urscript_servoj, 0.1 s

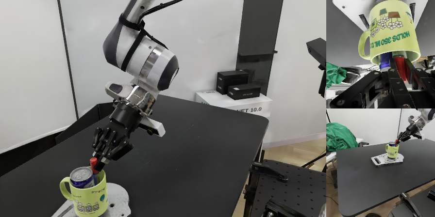R joints -42 28 25 -128 56 132 -138, 523 -7 157, 19 72 -66, -95 29 5, 17. Camera 155 371 540, 40 -82 -42, -90 -44 0
servoj([-0.7413, 0.4889, 0.4359, -2.2333, 0.9845, 2.3083, -2.4102])
rq_move(205)

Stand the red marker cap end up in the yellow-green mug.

servoj([-0.7473, 0.4930, 0.4356, -2.2330, 0.9827, 2.3096, -2.4402])
rq_move(254)
